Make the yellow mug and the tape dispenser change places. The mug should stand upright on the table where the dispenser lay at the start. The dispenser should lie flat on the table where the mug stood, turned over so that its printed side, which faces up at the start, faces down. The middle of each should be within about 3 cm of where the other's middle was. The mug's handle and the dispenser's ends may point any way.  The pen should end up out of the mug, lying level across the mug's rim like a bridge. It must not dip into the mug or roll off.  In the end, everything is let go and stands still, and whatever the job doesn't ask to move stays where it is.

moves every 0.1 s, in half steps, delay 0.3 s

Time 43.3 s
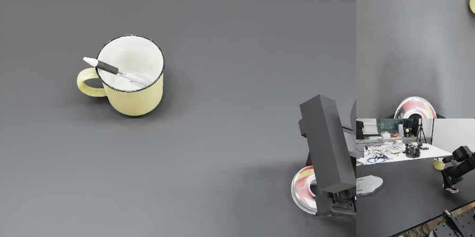C564 R543636289443582497493499600061

R517524502
R520522502499496494490
R520518502499496494490
R518516503
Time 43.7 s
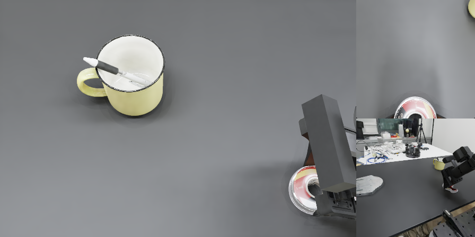C564 R543637289441580497493499600061

R518514503
R518516503
R515512503
R509508499
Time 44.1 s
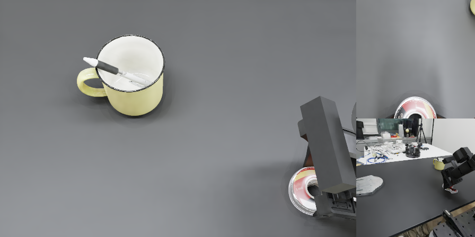C564 R543637289441581496492499600061

hold
hold
hold
hold
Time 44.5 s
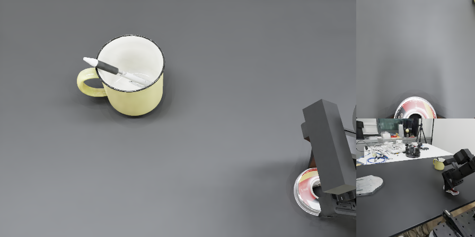C564 R545639290443582495491500600061

R500500500500502500515
R500500500500502500515
R500500500500502500511
hold
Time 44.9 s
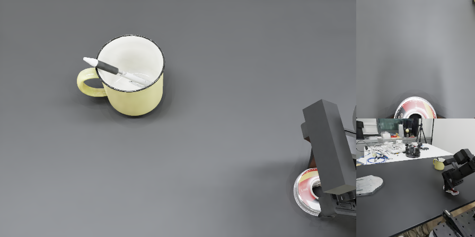C564 R545639290443582495491500600062

hold
hold
hold
hold
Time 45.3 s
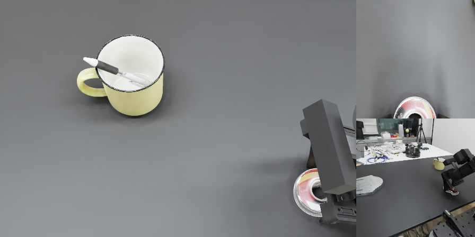C564 R545639290443582495491500600074

R500482500501500506500
R500464500500500512500
R497440499499500519500
R488418500500500528500
R484412500501500530500
R488418500500500528500
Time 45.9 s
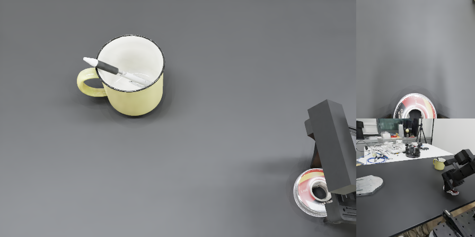C564 R547638290442581495491500600074

R491436501497504515500
R494452501494510506500
R493468504491518492500
R481468507487526486500
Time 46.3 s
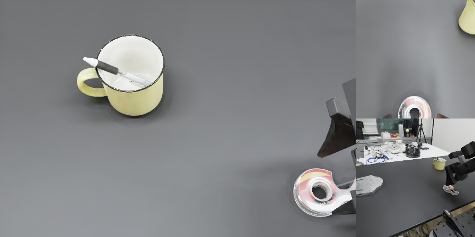C564 R545627290432573495491499600074

R463460508485532486500
R458466511484534484500
R468476512482536478500
R469480511484536477500
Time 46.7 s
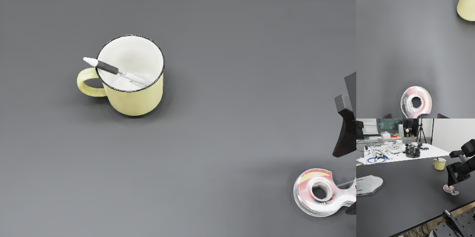C564 R549626289441580496499504600074

R467480510482536478500
R466478508483536480500
R468480509483536480500
R469480506482536478500
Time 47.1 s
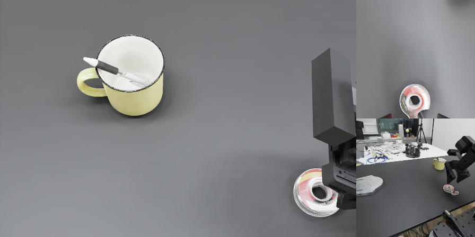C564 R548626291456590499517510598074

R468482505482536478500
R467482503481536479500
R466484501481536479500
R469484502481536479500
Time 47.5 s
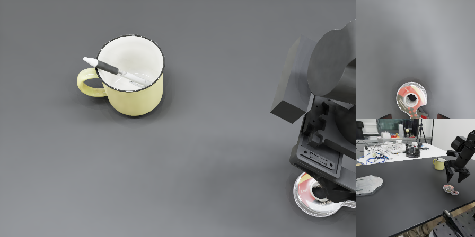C564 R548626292474597499537511592074

R469486502481536479500
R470486501481536479500
R468486500481536479500
R469486499481536479500
